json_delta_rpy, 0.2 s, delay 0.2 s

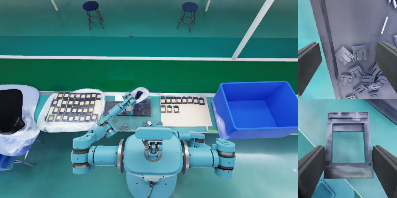R 350 34 45, 40 41 -82, 71 -71 0, 51. L 500 206 29, -1 1 -100, 100 -8 -1, 61. Camera -166 12 1403, 51 2 -86, 2 -100 -1

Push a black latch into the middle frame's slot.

{"right": {"grip": 0.56}, "left": {"position": {"x": -1.1, "y": -0.8, "z": -0.2}, "rotation": {"roll": -0.2, "pitch": 0.2, "yaw": -0.1}}}
